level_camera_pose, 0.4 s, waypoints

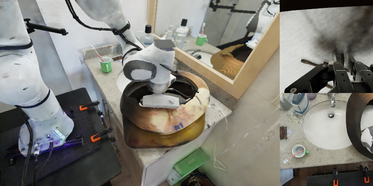R 82 540 430, -1 100 -1, -100 -1 3, 16. Camera 565, 2 69 72, 100 -3 0
R520635357499600499400499503016

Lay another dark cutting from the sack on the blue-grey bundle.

R521636357500600500400500502015
